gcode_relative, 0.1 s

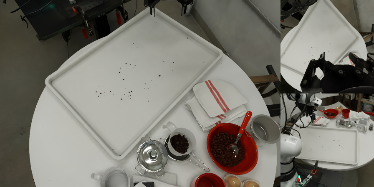R 524 50 240, 5 12 -99, 66 74 12, 89. Camera 864 -333 648, -35 29 -89, 61 79 2

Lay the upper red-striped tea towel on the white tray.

G91 G1 X9.4 Y1.3 Z-5.8 A-0.1 B-0.2 C-1.9 S88.8
